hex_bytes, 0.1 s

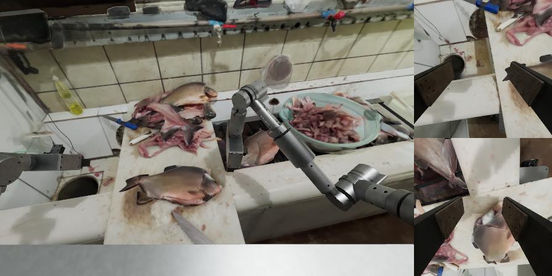R 93 589 396, 0 100 0, -5 0 -100, 54. L -456 519 347, -3 83 55, 100 2 3, 78. Base. Camera 716, 0 75 67, 100 0 0

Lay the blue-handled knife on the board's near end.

8008008008008008004DE8008008008008008000097FF7F47DF
